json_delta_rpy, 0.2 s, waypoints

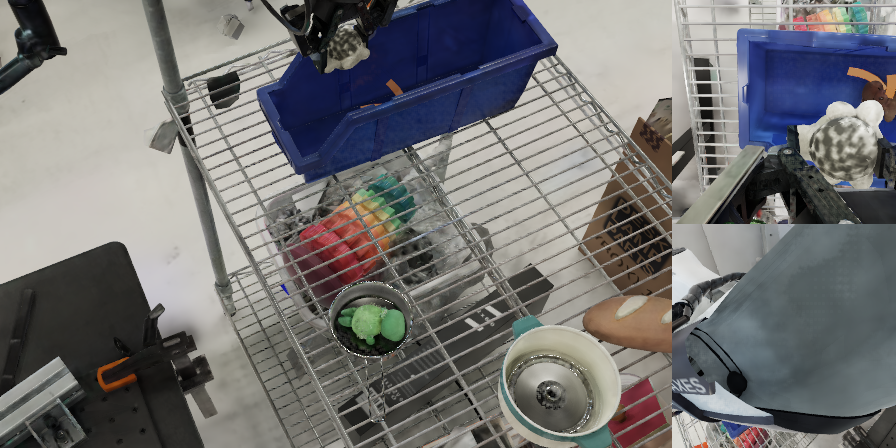R 636 375 172, -2 2 -100, 99 10 -2, 50. Camera 365 -259 904, 20 49 -85, 92 -39 0

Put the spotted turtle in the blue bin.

{"arm": {"position": {"x": 12.4, "y": 4.2, "z": -4.0}, "rotation": {"roll": -0.5, "pitch": -1.0, "yaw": 0.5}, "grip": 0.13}}
